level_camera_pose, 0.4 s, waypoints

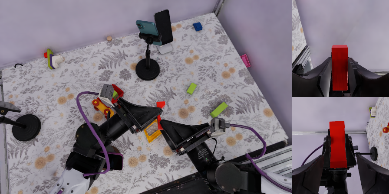R 51 510 106, -52 0 86, 0 100 0, 59. L 27 506 145, 78 -1 63, 2 -100 -4, 25. Camera 782, 0 94 35, 100 0 0
R513627276448500586500600500059 L507627286578499563502400496025

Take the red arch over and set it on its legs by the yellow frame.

R515628272448500586500600500059 L504627283578500563503400496000
